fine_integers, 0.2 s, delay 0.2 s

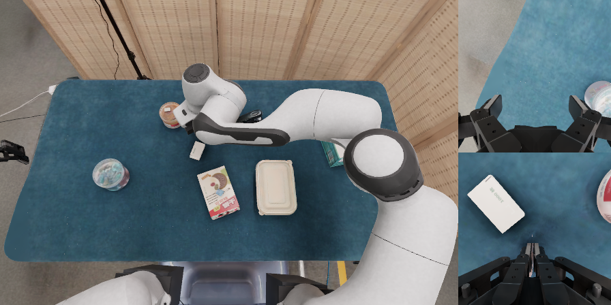R 559 113 26, -1 1 -100, 81 59 0, 3. L 317 623 200, 0 0 -100, 53 -85 0, 85. Camera 146 3 855, 37 2 -93, 7 -100 1
55876,11259,2568,-14146,-27952,-59,273,31749,62273,20016,-30197,-8643,66,8499

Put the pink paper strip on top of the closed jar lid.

54580,12974,12455,-14125,-27972,-5,20,31734,62267,20039,-30198,-8640,66,8500
